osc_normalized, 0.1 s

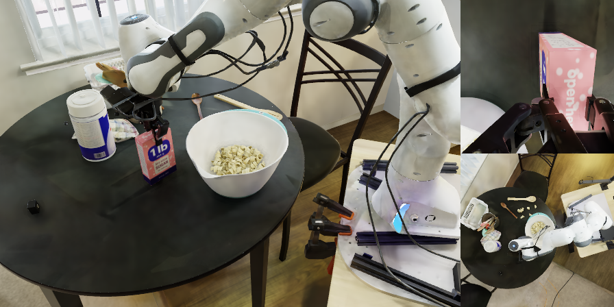R 670 42 161, -1 -1 -100, 88 -48 0, 31. Camera 185 801 839, 25 -72 -64, -95 -32 0

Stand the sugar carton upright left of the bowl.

[-0.062, 0.151, 0.001, 0.000, 0.000, 0.000, 1.00]
